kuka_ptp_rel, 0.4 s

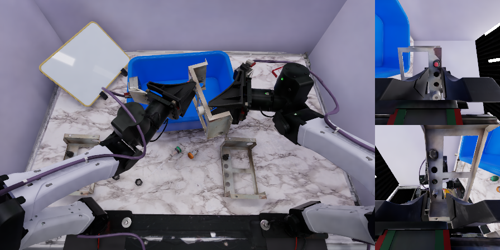R joints 19 82 49 26 -64 82, 261 -36 271, 11 99 -5, 2 -6 -100, 56. L joints -41 75 34 44 -10 -92, 320 28 270, 86 -51 6, -3 7 100, 37. Camera -24 32 715, 47 0 -89, 1 -100 1

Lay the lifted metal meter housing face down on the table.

R: PTP_REL {A1 2.11, A2 0.05, A3 -0.25, A4 0.54, A5 2.24, A6 0.50}
R: GRIP(56.0)
L: GRIP(0.0)
